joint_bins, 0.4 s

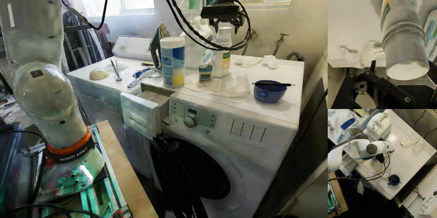R joints 11 17 -7 -95 17 142 -28, 764 85 201, 46 18 -87, -36 93 0, 84. Camera 89 -482 354, 38 73 -57, 86 -51 -8

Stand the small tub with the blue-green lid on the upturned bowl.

128 128 128 129 128 128 128 254
